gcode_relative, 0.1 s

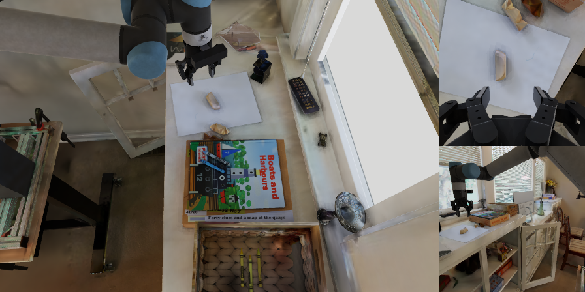R 770 153 131, 0 0 -100, -91 -42 0, 60. Camera 796 -423 800, 2 45 -89, 100 -6 -1

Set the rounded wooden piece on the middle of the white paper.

G91 G1 X0.0 Y0.4 Z-0.1 A0.0 B0.0 C0.0 S59.8
